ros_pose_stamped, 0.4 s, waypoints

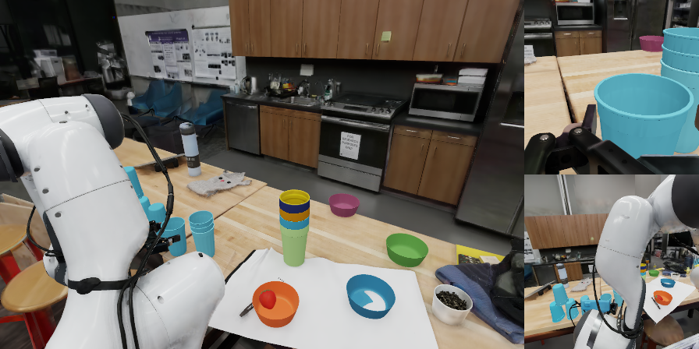R 352 -350 93, -44 -90 -9, -90 44 0, 88. Camera -299 156 653, 47 -77 -43, -86 -51 -4
pose: {position: {x: 0.3523, y: -0.3498, z: 0.0931}, orientation: {x: 0.391, y: -0.624, z: 0.358, w: 0.574}}
gripper: {position: 0.0878}

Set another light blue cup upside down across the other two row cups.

pose: {position: {x: 0.3545, y: -0.3478, z: 0.0675}, orientation: {x: 0.390, y: -0.625, z: 0.358, w: 0.573}}
